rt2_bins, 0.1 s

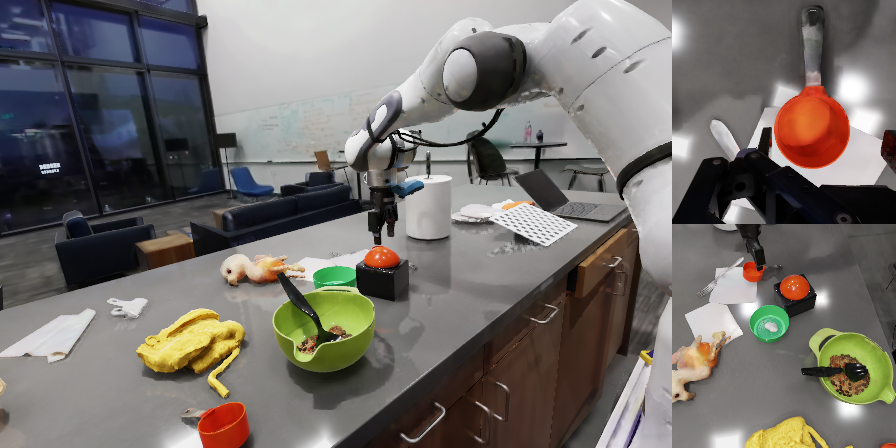R 674 -243 80, -2 1 -100, -25 97 2, 85. Camera 27 487 397, 74 -62 -25, -66 -75 -8

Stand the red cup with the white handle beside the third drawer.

0 128 128 123 128 128 128 1
